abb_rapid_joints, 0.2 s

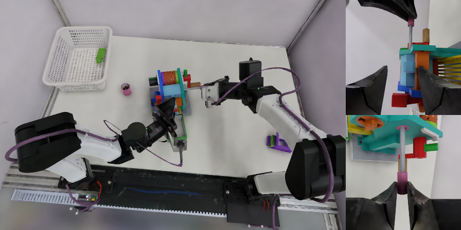R joints 15 82 55 -16 -45 -88, 350 -116 168, 32 81 -49, 69 16 71, 16. L joints -62 89 20 68 -16 87, 253 1 179, 69 -72 1, -3 -5 -100, 49. Camera -122 -14 829, 46 2 -89, 7 -100 1
T_ROB_R: MoveAbsJ [14.9,82.0,54.8,-16.4,-44.5,-88.1], vmax, fine, tool0;
T_ROB_R: g_MoveTo 15.6;
T_ROB_L: MoveAbsJ [-61.9,89.1,20.4,67.9,-15.8,87.0], vmax, fine, tool0;
T_ROB_L: g_MoveTo 48.9;

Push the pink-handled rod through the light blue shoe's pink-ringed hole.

T_ROB_R: g_MoveTo 0.0;
T_ROB_L: MoveAbsJ [-62.2,88.2,18.5,66.5,-15.6,87.0], vmax, fine, tool0;
T_ROB_L: g_MoveTo 49.7;
